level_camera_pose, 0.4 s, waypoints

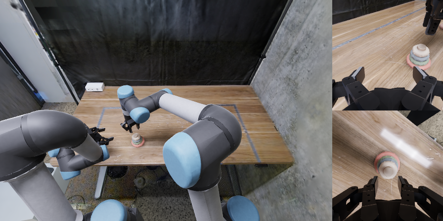R -188 782 572, 0 100 0, -81 0 -59, 37. L -348 814 556, 60 50 63, 72 1 -69, 85. Camera 930, 0 74 68, 100 0 0
R453696393500600500419500441037 L413704389560550563572501431085

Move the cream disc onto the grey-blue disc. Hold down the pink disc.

done
